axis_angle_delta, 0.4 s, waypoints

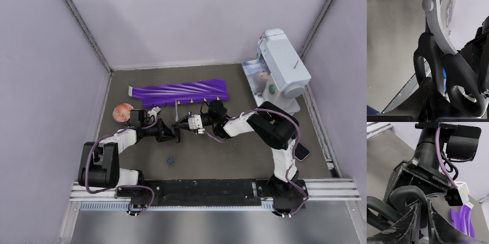R 235 134 169, -25 97 5, 78 17 60, 11. L 217 137 111, 25 -87 -42, 11 -40 91, 0. Camera -179 17 932, 49 9 -87, 2 -100 -10

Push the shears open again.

right position: -0.2 0.1 0.1; rotation: 0.11 -0.32 0.94 0.8; gripper: 0.0
left position: 1.5 -0.4 -3.3; rotation: 0.43 -0.76 0.48 2.6
